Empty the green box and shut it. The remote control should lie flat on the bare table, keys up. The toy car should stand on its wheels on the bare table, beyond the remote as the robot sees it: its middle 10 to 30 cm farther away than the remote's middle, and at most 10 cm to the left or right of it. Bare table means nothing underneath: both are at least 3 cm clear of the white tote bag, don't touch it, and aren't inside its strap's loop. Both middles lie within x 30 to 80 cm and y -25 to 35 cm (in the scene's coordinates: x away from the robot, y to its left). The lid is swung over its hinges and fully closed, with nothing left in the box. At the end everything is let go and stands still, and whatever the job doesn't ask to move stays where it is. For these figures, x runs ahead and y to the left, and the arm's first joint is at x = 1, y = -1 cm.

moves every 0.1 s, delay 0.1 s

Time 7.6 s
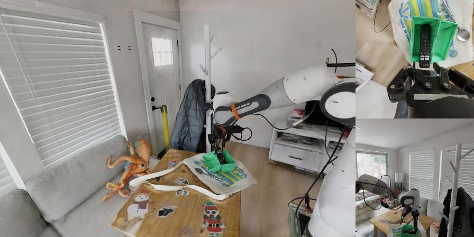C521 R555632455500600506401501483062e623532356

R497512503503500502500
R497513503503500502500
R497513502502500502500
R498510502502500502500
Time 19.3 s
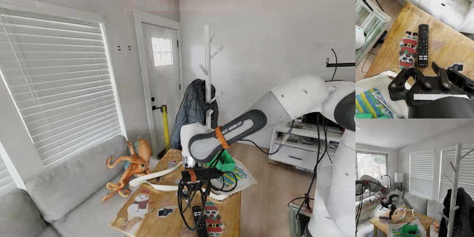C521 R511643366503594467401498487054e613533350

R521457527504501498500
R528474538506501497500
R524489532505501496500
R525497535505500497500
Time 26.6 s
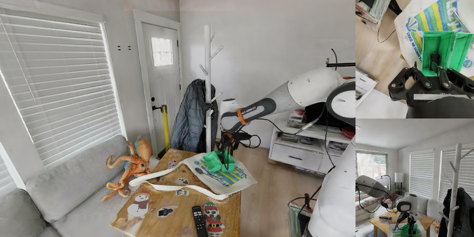C521 R566642447502600498400502490054e626531354

R498513503503499503500
R498514503503499503500
R498514503502499503500
R498513503502499503500
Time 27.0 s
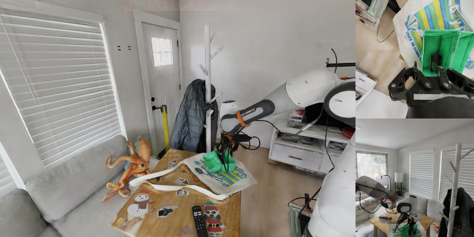C521 R566645447502600498400502490054e625532355

R498510503502499503500
R498507503502499503500
R498506503502499503500
R499506503502499503500
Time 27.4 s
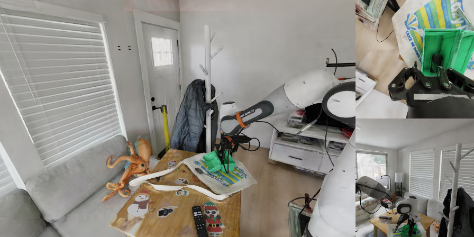C521 R566646447502600499400502490054e625532356

R499506501
R500505500
R501505498
R501505497
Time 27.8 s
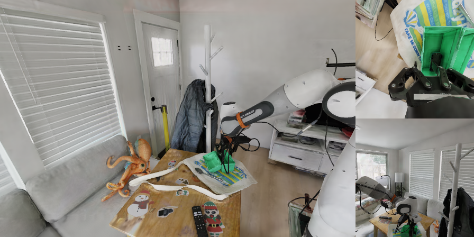C521 R565646448501600501401501490054e625532356

R501505497
R501505497
R501504497
R501504497
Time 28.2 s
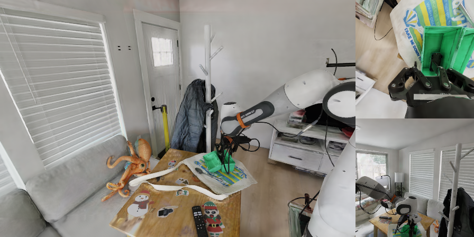C521 R565646448500600501401500490054e625532356

R501504497
R501504497
R502502497
R504500497
R506500498
R508499498
R510500498
R511500498
R511501497
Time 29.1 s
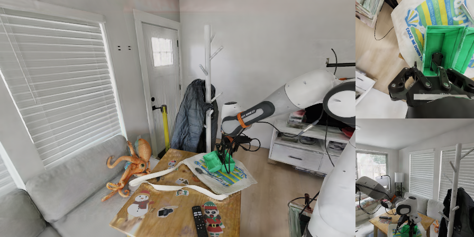C521 R566646449500600501401500490054e625532355

R511502497
R510502497
R509502497
R507502497
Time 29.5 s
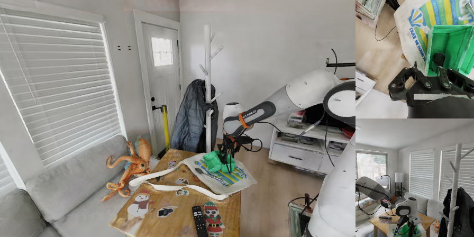C521 R569648449500600500400500490054e626532355

R507500499
R505500500
R504500501
R503485501
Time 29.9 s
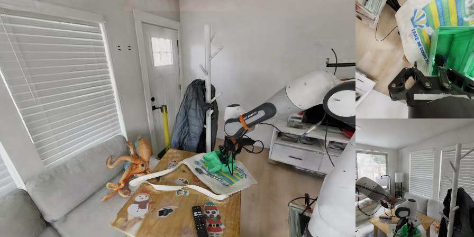C521 R571650448500600499401500490054e626532355

R502471501
R502455502
R503443501
R504452499
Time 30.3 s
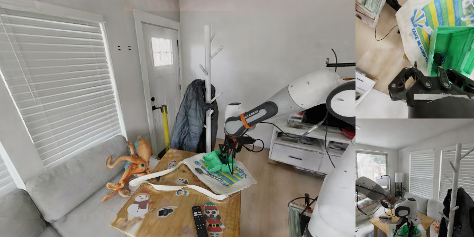C521 R571646449499600501401499490054e628531354

R505465498
R506480497
R506488497498499497500
R505491498498499497500
